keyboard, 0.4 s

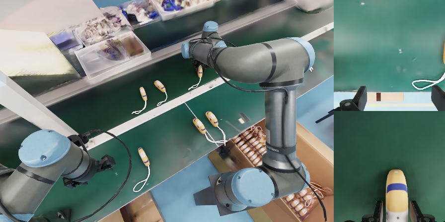R 227 817 805, 0 100 -1, 100 0 2, 39. L -245 621 96, 0 100 0, 86 0 51, 88. Camera 822, 0 86 51, 100 0 0

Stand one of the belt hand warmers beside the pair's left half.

R> r2 x39 L> x1
